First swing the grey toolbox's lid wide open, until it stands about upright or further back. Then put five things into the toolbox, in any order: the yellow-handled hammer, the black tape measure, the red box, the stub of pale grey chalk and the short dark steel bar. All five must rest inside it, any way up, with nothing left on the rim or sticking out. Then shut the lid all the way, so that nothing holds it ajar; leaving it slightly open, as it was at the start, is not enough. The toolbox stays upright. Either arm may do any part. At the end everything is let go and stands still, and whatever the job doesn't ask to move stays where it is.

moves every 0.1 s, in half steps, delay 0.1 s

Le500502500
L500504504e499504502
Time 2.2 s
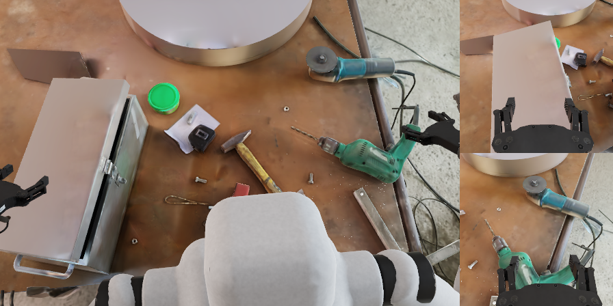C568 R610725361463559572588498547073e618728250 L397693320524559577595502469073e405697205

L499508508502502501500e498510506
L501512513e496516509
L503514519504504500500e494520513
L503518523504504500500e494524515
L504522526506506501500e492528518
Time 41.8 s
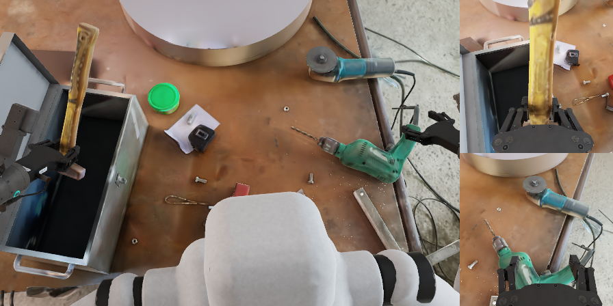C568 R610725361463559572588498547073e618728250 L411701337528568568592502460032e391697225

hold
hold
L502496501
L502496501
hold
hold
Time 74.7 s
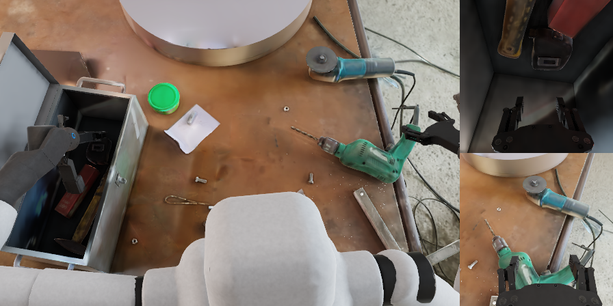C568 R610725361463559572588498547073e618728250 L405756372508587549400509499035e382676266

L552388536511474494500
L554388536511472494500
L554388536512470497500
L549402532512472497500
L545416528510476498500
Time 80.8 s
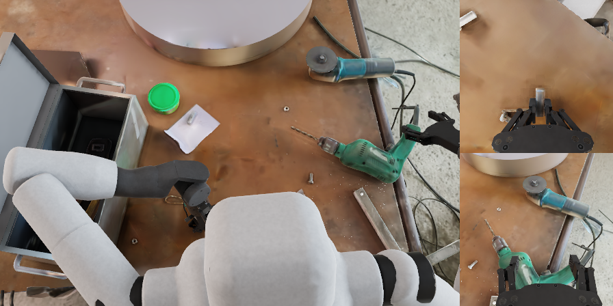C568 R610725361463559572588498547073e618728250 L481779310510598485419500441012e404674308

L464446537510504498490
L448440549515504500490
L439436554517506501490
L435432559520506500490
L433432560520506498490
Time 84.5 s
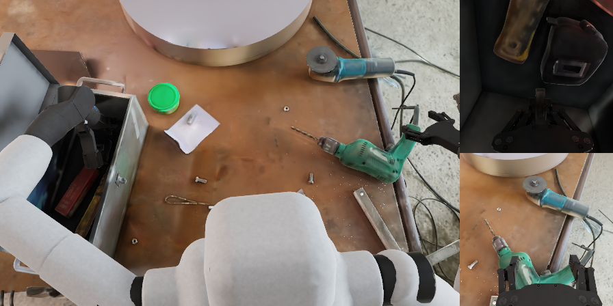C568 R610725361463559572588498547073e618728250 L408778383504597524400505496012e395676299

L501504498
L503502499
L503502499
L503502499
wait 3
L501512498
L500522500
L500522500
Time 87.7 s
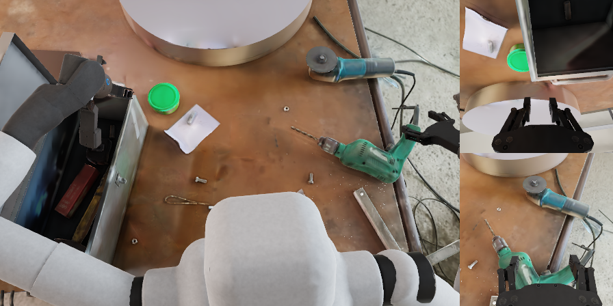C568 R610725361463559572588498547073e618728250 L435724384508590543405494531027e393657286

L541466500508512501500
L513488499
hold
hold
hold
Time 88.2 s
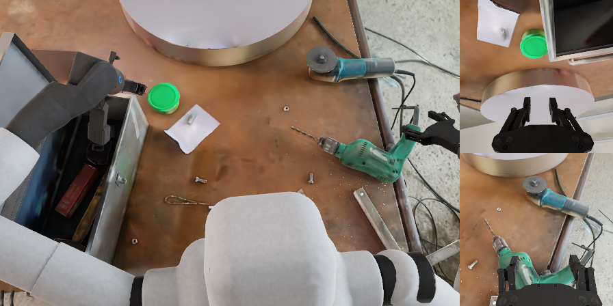C568 R610725361463559572588498547073e618728250 L440720384510588546407492535027e395653288

hold
L501510507499498502500e505500509
L510538522495496502500e517504536
L526580540490496502500e533516569
L544620550487494501500e549534593
L565654546485492500500e562556608
L582676533483492499500e571576607
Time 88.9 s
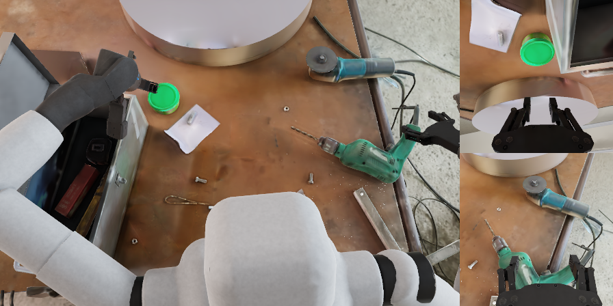C568 R610725361463559572588498547073e618728250 L448741395506591541405493530027e403660302

L592684514481494498500e576592596
L593672497482494497500e572596575
L581642483485494494500e558584551
L555592483491496496500e538556527
L524540491e517526512
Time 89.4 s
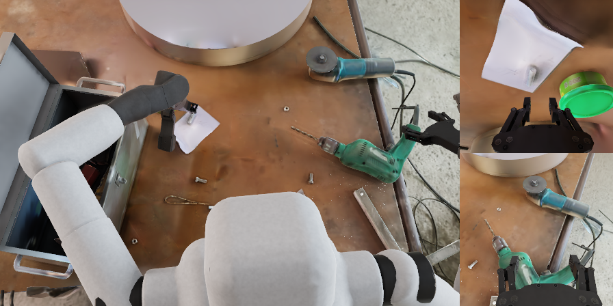C568 R610725361463559572588498547073e618728250 L467778394507595530403499526027e418677319

L509508500
hold
hold
hold
L503508499498506499500
L500514500500510500500
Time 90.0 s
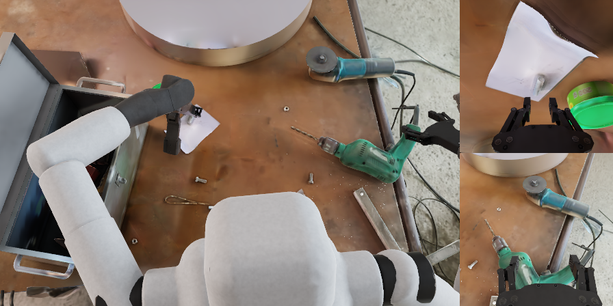C568 R610725361463559572588498547073e618728250 L468778395508595529404500527027e419679320

L498518499500510500500
L499518497500508500500
L496516498500508500500
L498514499500508500500
L498514499
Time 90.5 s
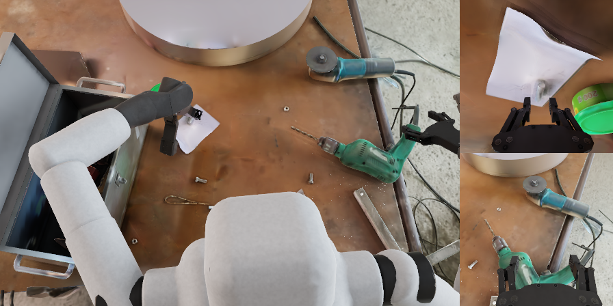C568 R610725361463559572588498547073e618728250 L468782395511595529406500535027e419681320

L498512499500506500500
L498512499500506500500
L496508498
L498508499
L500508500
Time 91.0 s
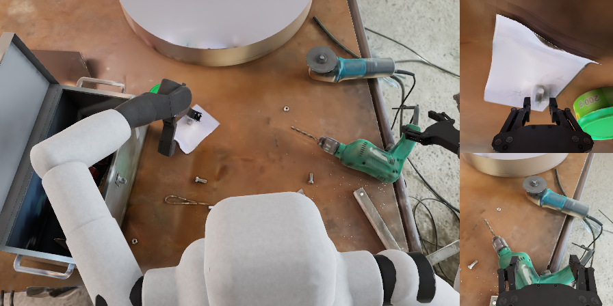C568 R610725361463559572588498547073e618728250 L468784395511595529407500538027e420682320

L500508500
L500508500
L499508502500502500492
L500508500500502500492
L498508499500500500494
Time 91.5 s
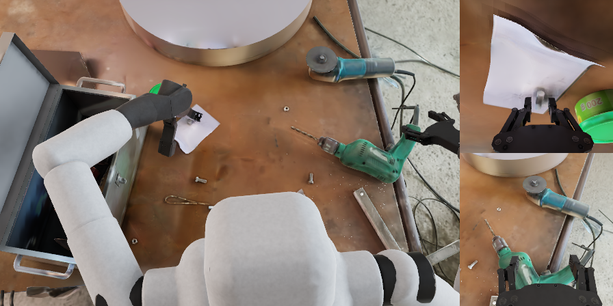C568 R610725361463559572588498547073e618728250 L468785395512595529408500538020e420682321

L498506499
L498506499
L498506499
L498504499499500502481
L497504497499500502481
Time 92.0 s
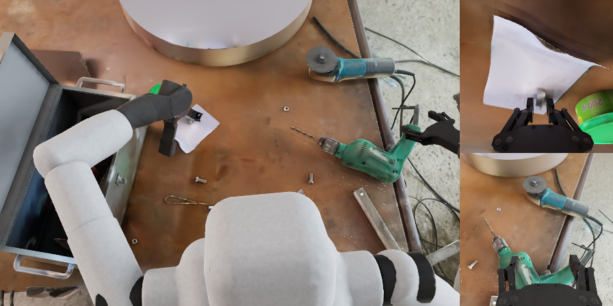C568 R610725361463559572588498547073e618728250 L469786396512595529408500538010e420682321

L497504497499500502491
L499504497500500500491
L499502497500500500491
L499498497
L499492497
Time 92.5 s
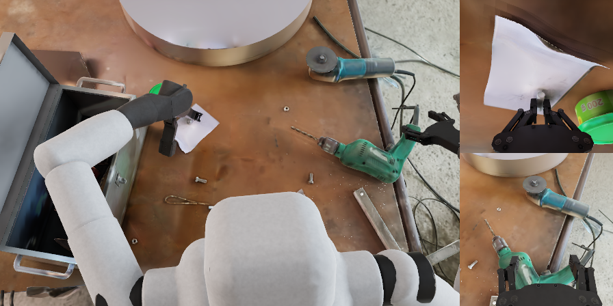C568 R610725361463559572588498547073e618728250 L468786396511595529408499538009e420682321

L499492497
L499494502
L498494504
L500494504
L500494504
L500494504
L500496504
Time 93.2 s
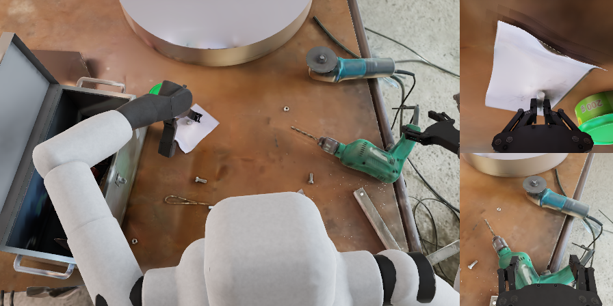C568 R610725361463559572588498547073e618728250 L468785395511595529408499538009e420682320

hold
hold
L499476502
L499452502
L494434498501498498491
L490428493500494496491
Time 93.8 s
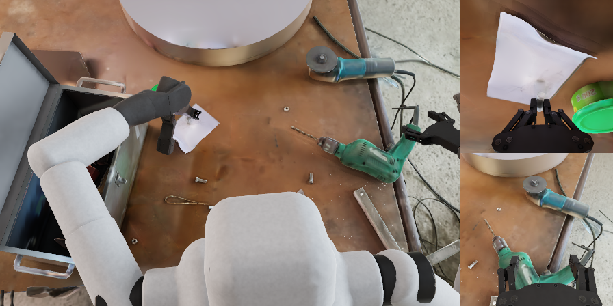C568 R610725361463559572588498547073e618728250 L467778395511595529407500537009e417678318

L476418485500492496491
L466412477502492494491
L454410469502488494491
L448414464502488494491
L444416463503488493491
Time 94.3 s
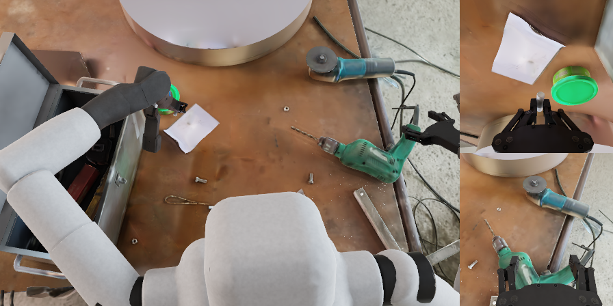C568 R610725361463559572588498547073e618728250 L458757388513595530404504528009e405668308

L440420459501486492491
L436424457503484493491
L434428456503484493491
L434432452504486491491
L431432453504484491491
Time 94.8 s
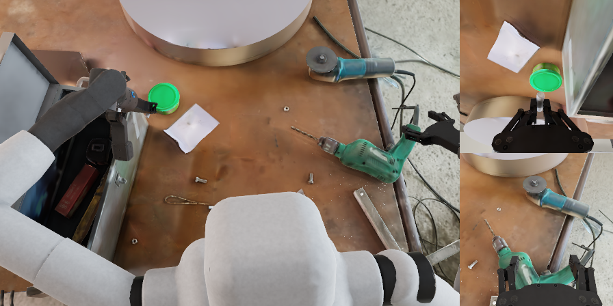C568 R610725361463559572588498547073e618728250 L441738376515593533402511515009e392664288

L431434453504484491491e465500411
L431434453505484493492e470508413
L438444458505484493492
L448452464503486493492
L471474481502494496492
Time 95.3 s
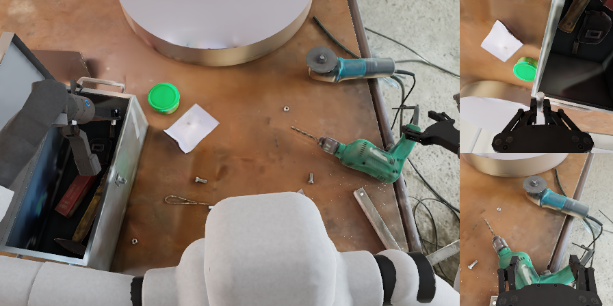C568 R610725361463559572588498547073e618728250 L425724364516591537401517501009e384667269

L491490496
hold
hold
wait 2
L492512508497496501492e501498507
L474544526494490504492e506490527
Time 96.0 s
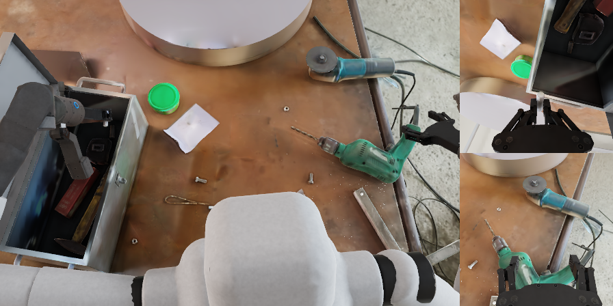C568 R610725361463559572588498547073e618728250 L423723364516591538402517500009e384668269

L450586550489484510492e514484554
L430630561486482518492e522488579
L420658563486484522492e530500596
L420676555486490527492e538516604
L428674545488498528492e543532602
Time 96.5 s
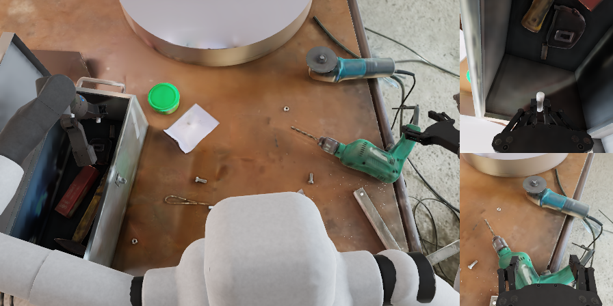C568 R610725361463559572588498547073e618728250 L406753380496595532401501487009e389667285

L445660531489506526492e544542589
L462628518491510520492e538544569
L482582507495508511492e524530541
L493536501e511514516
L497510501
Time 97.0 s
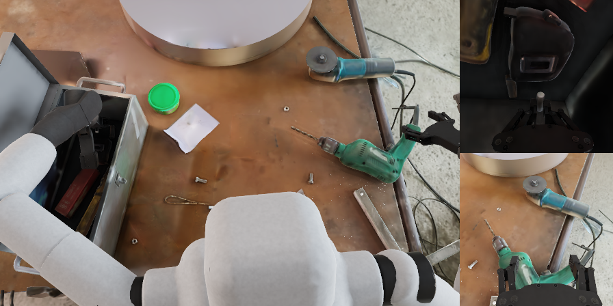C568 R610725361463559572588498547073e618728250 L398779385485595528401486493009e396674300

hold
hold
hold
L502512501
L502522501
L500522500
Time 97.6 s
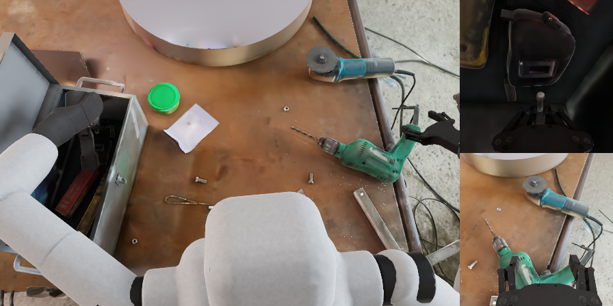C568 R610725361463559572588498547073e618728250 L398781386485595528401486493009e397675301

L500518500e498522499
L498510499499500502517e495518496
L499506497500498500517
L498500499500498500513
hold
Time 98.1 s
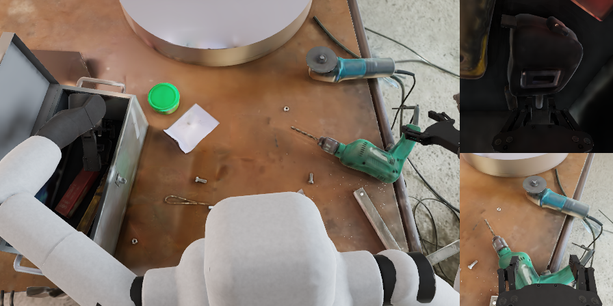C568 R610725361463559572588498547073e618728250 L398784386484595528401485493024e397678301

hold
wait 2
L498476499
L498454499
L502418505504498500491
L504396506507496499491
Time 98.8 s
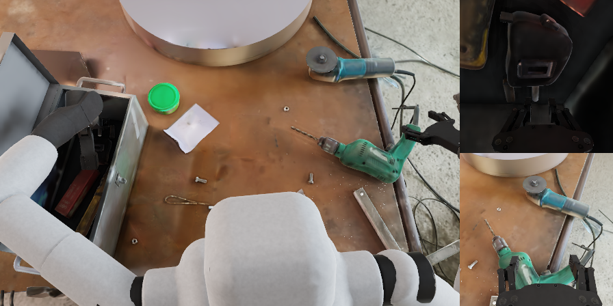C568 R610725361463559572588498547073e618728250 L397776385483595527401485492022e395675298

L500382509512494498478
L499380508513492499483
L499380506513488499493
L499380508515488500500
L494378508517488501500
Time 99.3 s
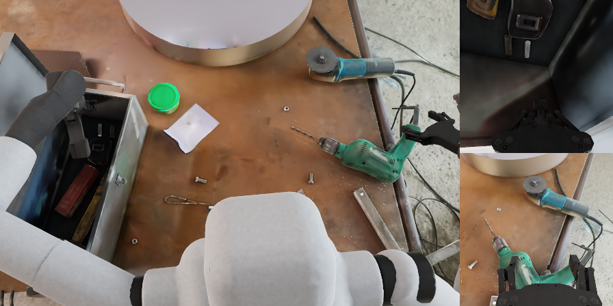C568 R610725361463559572588498547073e618728250 L396744385480591535403487479000e391666288

L492380508517486501500
L490380509516486503500
L488380508518486503500
L483380508518486503500
L481382509518484503500
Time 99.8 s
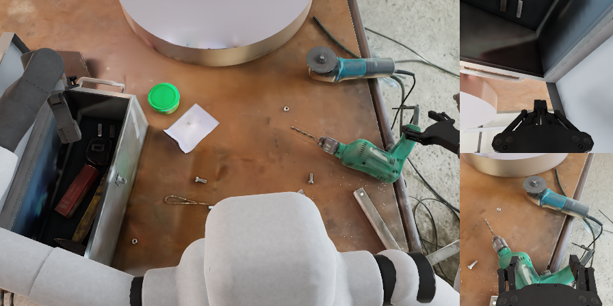C568 R610725361463559572588498547073e618728250 L392718386473586543407488466000e390660282

L476382511520484504500
L474382510519484506500e513452486
L467384510519482506500e518446488
L458382510518482508500
L450390511518482508500
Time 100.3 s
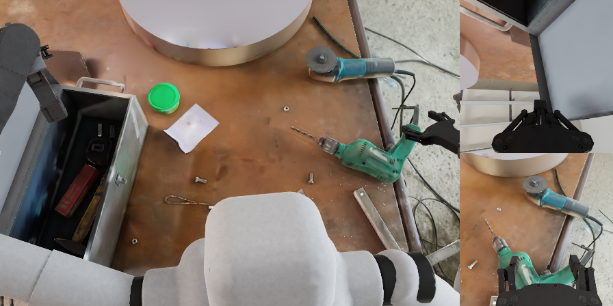C568 R610725361463559572588498547073e618728250 L384690388462577551414490450000e392651279

L447392512518482508500
L440398513518480510500
L435402515518480510500e523464508
L435422515516484509500e521470507
L434434513513484510500
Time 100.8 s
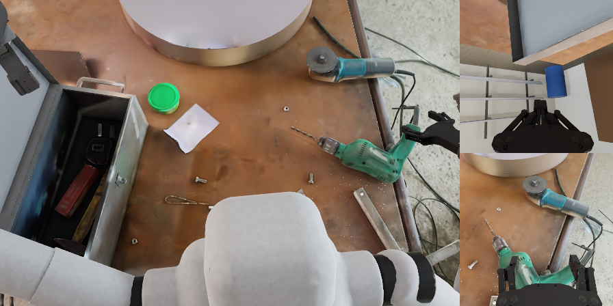C568 R610725361463559572588498547073e618728250 L369666392448566554424493436000e396645280

L461466505507490505500
L490490502
hold
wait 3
L485548489497504481500e483518488
L461650459489514439500e452560464
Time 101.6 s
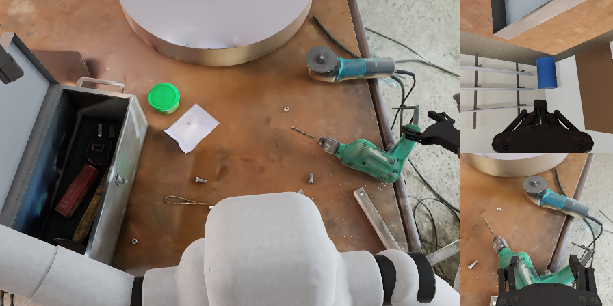C568 R610725361463559572588498547073e618728250 L365665393449566555425496434000e395646279

L449712421490516406500e433596443
L460668422497508420500e448586445
L480574461500502465500e477542473
L497514492501500492500
L504498502
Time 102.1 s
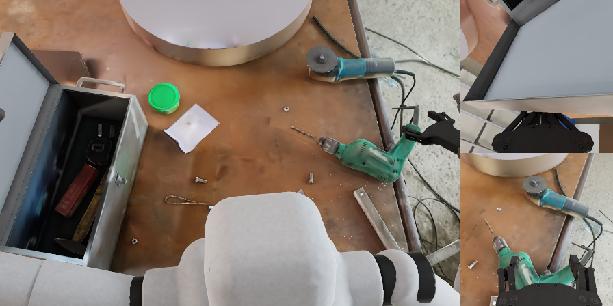C568 R610725361463559572588498547073e618728250 L358696381491583555426531440000e387658271

hold
hold
hold
L512494498
L521490496
L528488495
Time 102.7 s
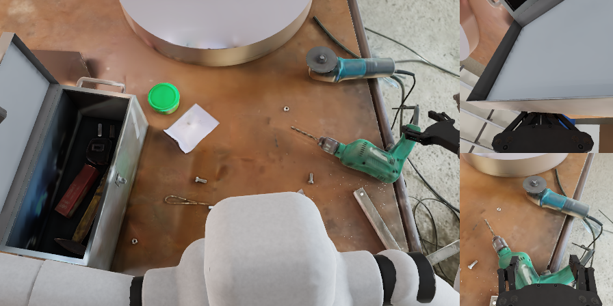C568 R610725361463559572588498547073e618728250 L360695380491583555426532440000e386659271

L528490495
L535492495499504497500
L528492495
L534492497501506498500e496512494
L534492497502506496500e496514494
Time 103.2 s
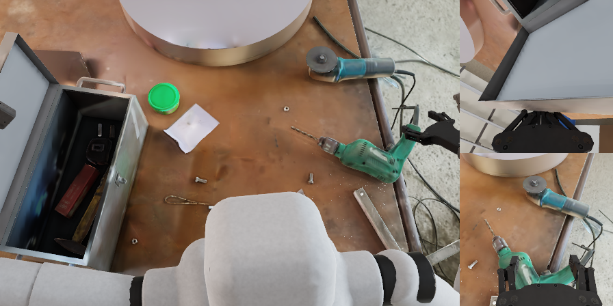C568 R610725361463559572588498547073e618728250 L366693379492583555426532441000e386659268

L538494499502506496500
L538496497502506496500
L538494497502506496500
L534494497
L535496495502504496500
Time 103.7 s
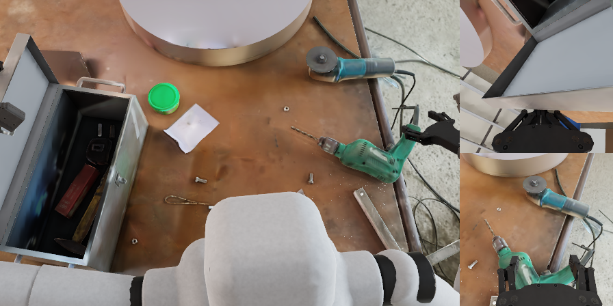C568 R610725361463559572588498547073e618728250 L373692377495583555425534443000e385661267

L537496496502506496500
L537496496502506496500
L537496496502506496500
L537498496502506496500
L537500496
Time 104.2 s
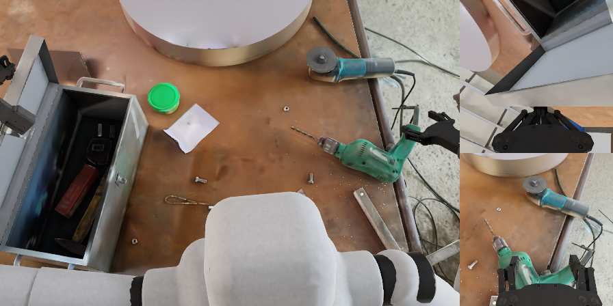C568 R610725361463559572588498547073e618728250 L380692376499583556424536445000e384663265

L537500496502504496500
L537500496502506496500
L534502497502506496500
L535504495
L535504495502504496500
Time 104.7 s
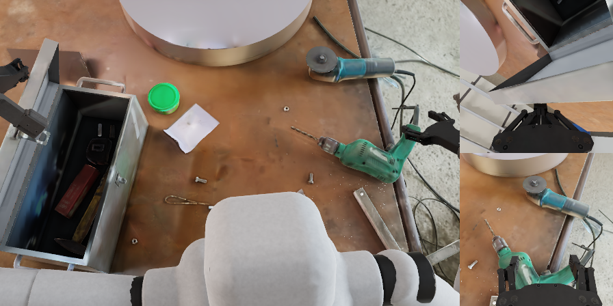C568 R610725361463559572588498547073e618728250 L388693375502583556424538447000e384664263

L535504495502506496500
L533506495
L535508495501504498500
L535510495501506498500
L532508496502506496500
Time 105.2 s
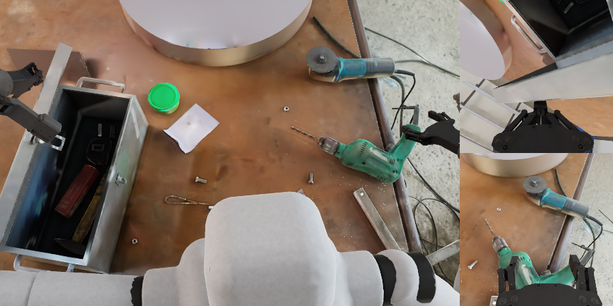C568 R610725361463559572588498547073e618728250 L395695374505582557423540450000e383666262

L530510496
L530512496499504497500
L531514494499504497500
L528514495502504496500
L529518493
